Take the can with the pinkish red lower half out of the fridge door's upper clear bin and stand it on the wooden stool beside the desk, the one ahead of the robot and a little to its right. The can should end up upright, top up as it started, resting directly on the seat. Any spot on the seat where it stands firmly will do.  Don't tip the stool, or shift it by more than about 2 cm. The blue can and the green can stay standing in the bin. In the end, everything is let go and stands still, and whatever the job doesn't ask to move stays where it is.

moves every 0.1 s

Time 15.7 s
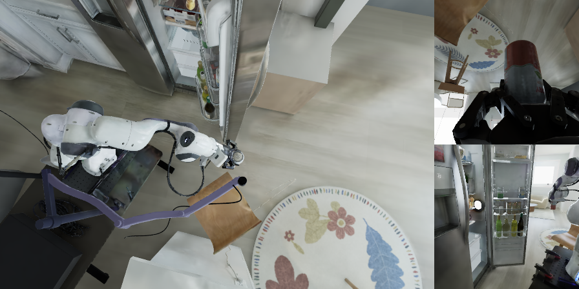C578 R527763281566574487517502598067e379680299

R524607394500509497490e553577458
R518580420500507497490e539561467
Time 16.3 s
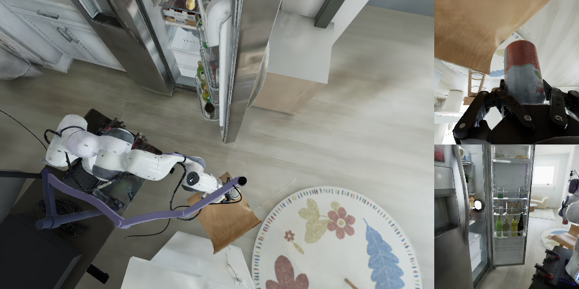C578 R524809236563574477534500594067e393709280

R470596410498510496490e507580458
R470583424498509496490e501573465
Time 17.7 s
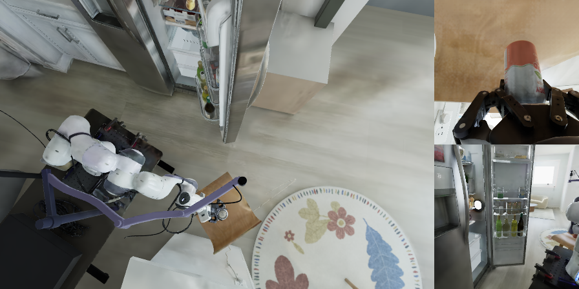C578 R509842207563571468546500589067e393735267

R499499498
R498500497
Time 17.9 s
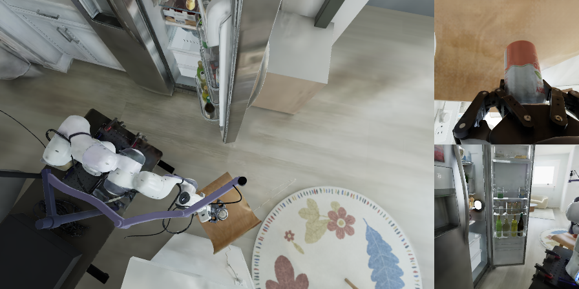C578 R509842207563571467546500589067e393735267

R498500497
hold
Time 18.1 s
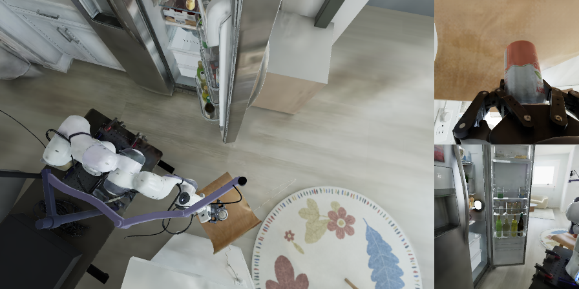C578 R509841207563571467546501589067e393735267

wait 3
R500508501
R500515501
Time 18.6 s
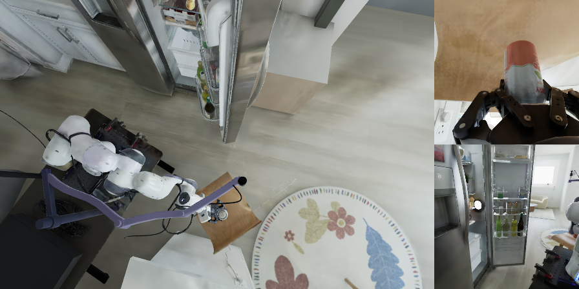C578 R509842207562571467546501589067e393736267

R500519500
R501520500
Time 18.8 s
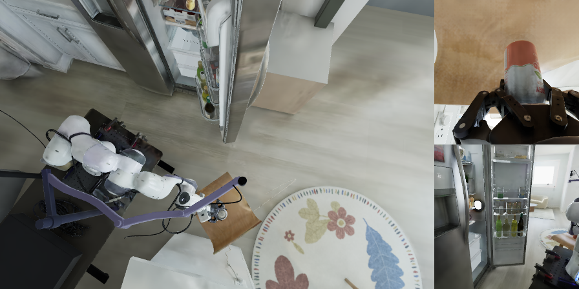C578 R508845207562571467546501589067e393737267

R502517499
R503512498
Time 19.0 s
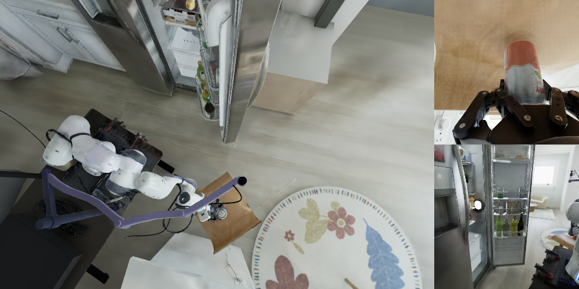C578 R508848208562572468546501589067e393740267

R504509497
R504508496
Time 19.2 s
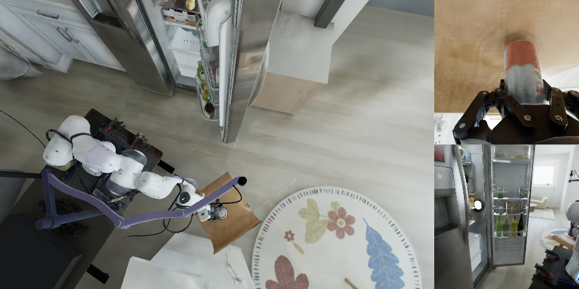C578 R508849208562571468546501589067e392741267

R504508496
R503510496
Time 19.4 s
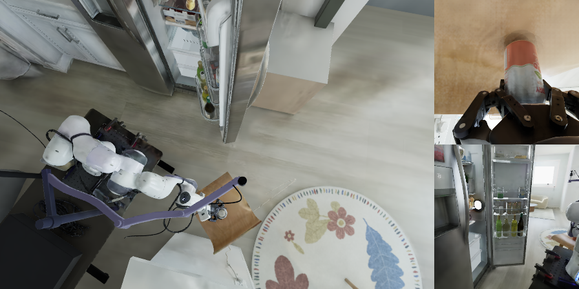C578 R508850208562571468546501589067e392743267

R502508496
R502506496
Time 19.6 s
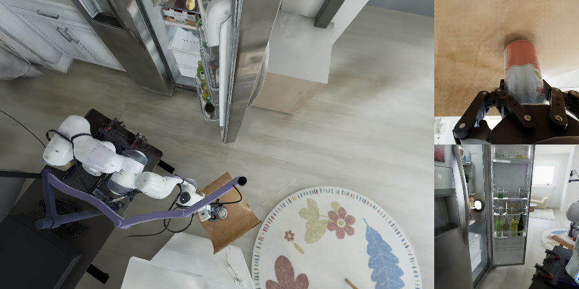C578 R508851208562571468546501589067e392744267

R502503496
R502502496
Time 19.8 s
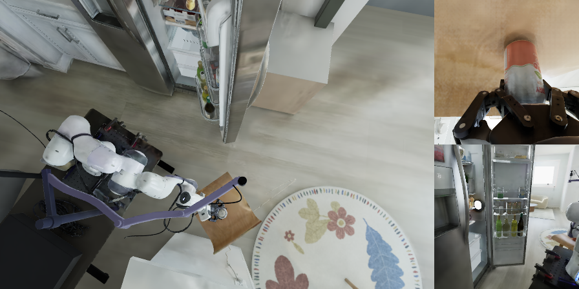C578 R509851208563571467546501589067e392745267

R501502497
R501502497
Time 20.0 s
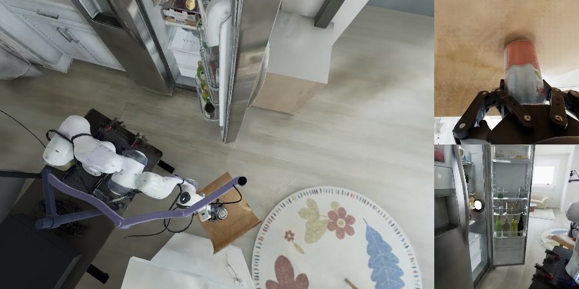C578 R509851207563571467546501589067e392745267

R500502497
R500502498
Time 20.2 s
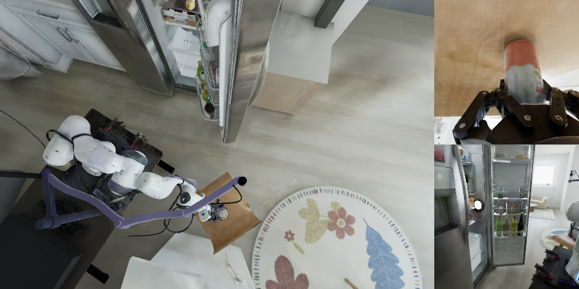C578 R509851207563570467546501589067e392745267

R500502499
R500502500
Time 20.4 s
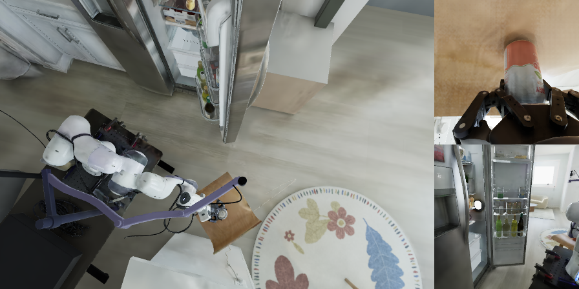C578 R509851206563570467546501589067e392746267

R500502501
R499502501
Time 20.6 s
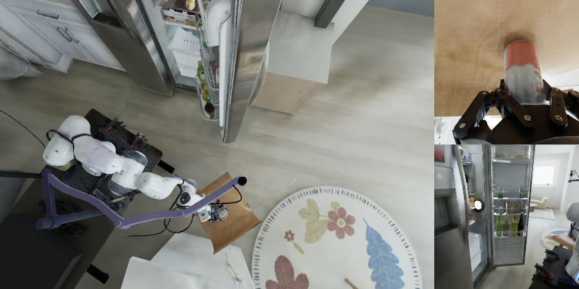C578 R509851206563570467546500589067e392746267

R499502501
R499502502
R499502502
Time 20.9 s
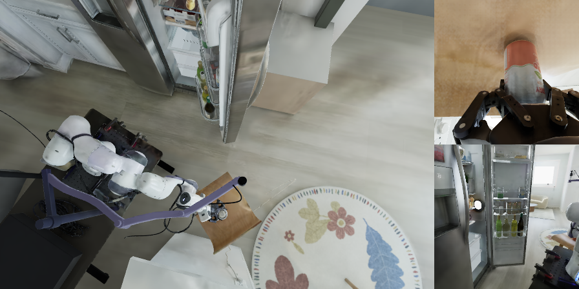C578 R509851206563570467546500589067e392746267

R499502502500500501521
R499502502500500501521
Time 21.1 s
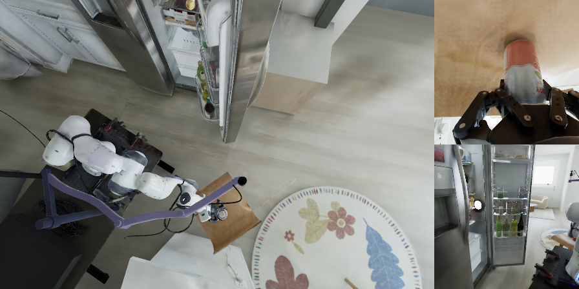C578 R509851206563570467547500589070e392746267

R499502502500500501521
R499501501500499501515
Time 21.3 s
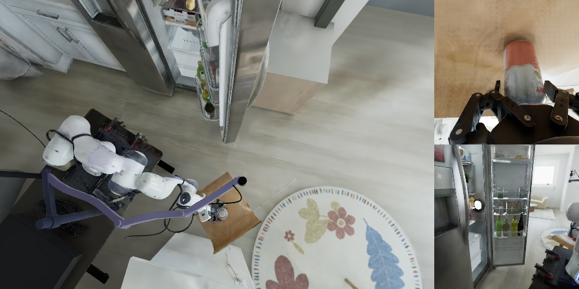C578 R509851207563570467547499588084e392746267

R495491503500499501507
R492480504
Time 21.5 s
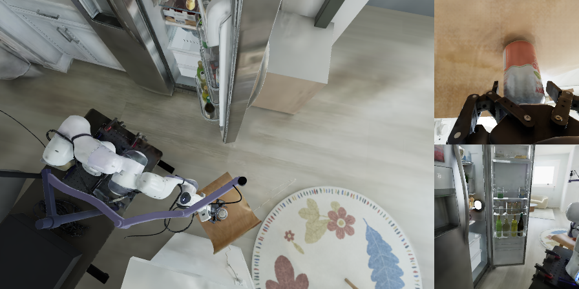C578 R509851207563571467547499589088e392746267

R486464506
R480450509
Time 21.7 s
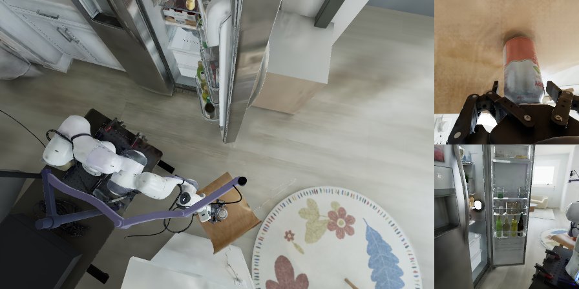C578 R509847207563570467547499588088e392742267

R475441513
R470438515
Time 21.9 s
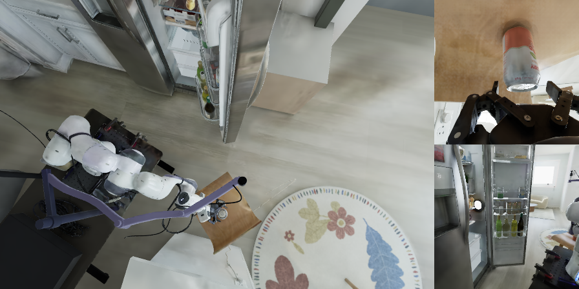C578 R509842207564570467546499589088e392736267

R467444515
R466450514
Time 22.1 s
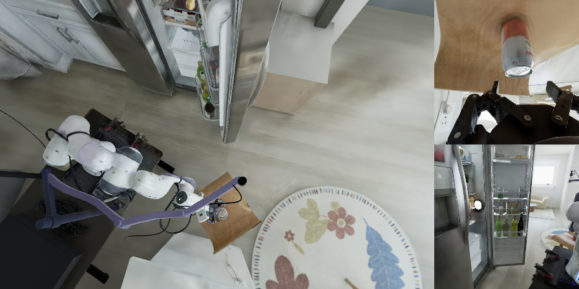C578 R507832209564570468546499589088e392725268

R469466511
R473480509
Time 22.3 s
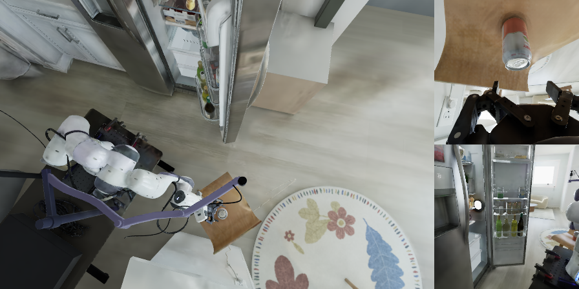C578 R505827210563571468547499589088e391719269

R478489507
R482494505
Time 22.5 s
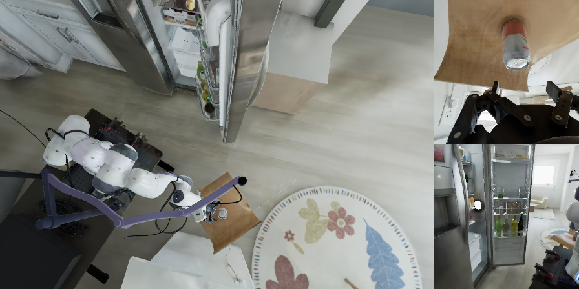C578 R503827210562571468547499588088e391716269

R486495504
R488494503
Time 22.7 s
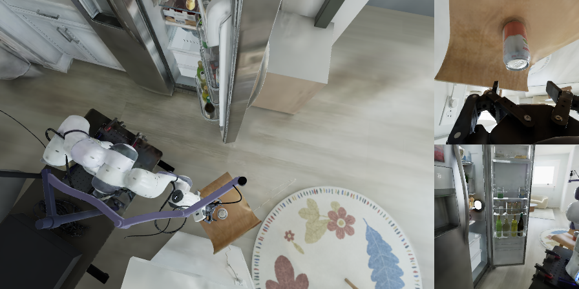C578 R503826211563571468546499589088e391716269

R489495503
R491498503
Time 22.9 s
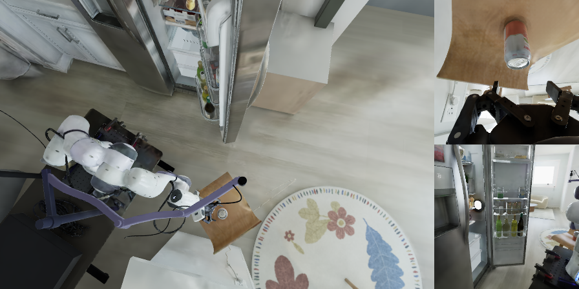C578 R501825211563570467546500589088e391714270

R493500503
R496502502
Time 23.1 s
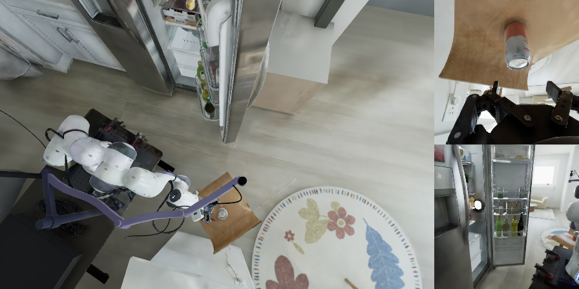C578 R500825211563571467546500589088e390713270

R499502501
R501502500
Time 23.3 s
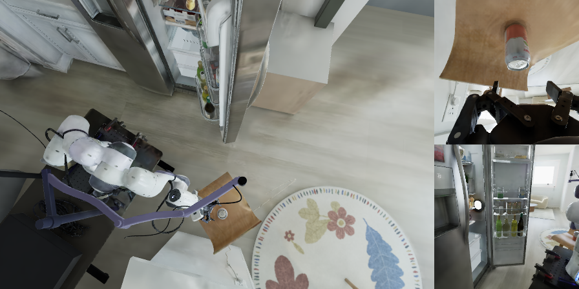C578 R499825211562571468546501589088e390713270

R502501500
R502501499
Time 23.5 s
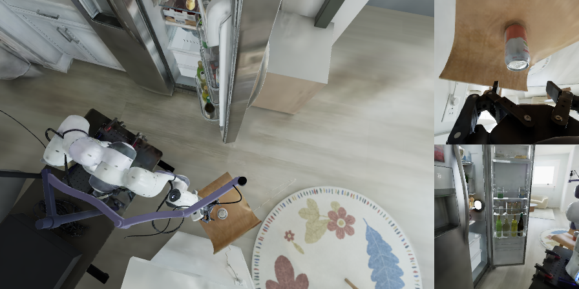C578 R499825212562571468546500589088e390713270

R502501499
R502501499
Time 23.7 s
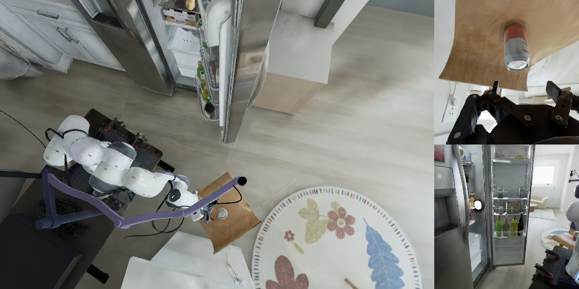C578 R499825212562571468546500589088e390713270

R502501498
R502501498
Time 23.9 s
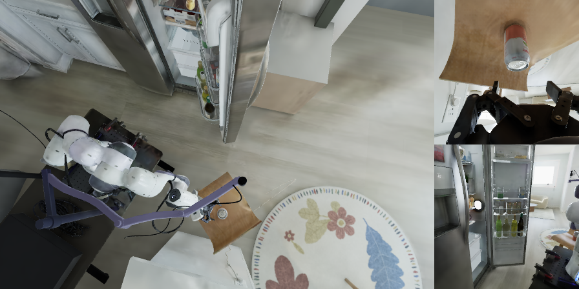C578 R499825212562571468546500589088e390713270

R502501498
R502501498
R502501499
R502501499
R502501499
R502501499
R502501499
R501502499
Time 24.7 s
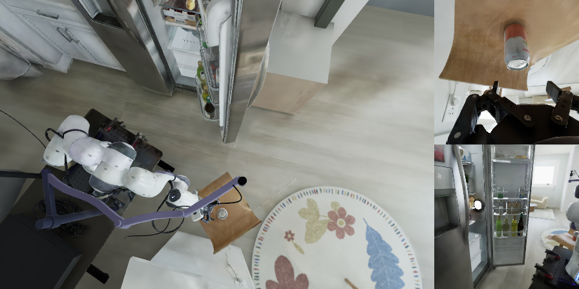C578 R500825211563571468546500589088e390713270

R501502499
hold
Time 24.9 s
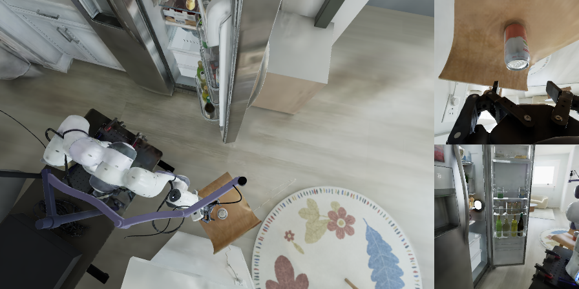C578 R500825211563571468546500589088e390713270

hold
hold
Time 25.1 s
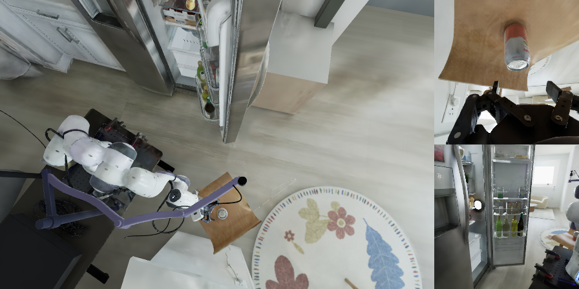C578 R500825211563571468546500589088e390714270

done
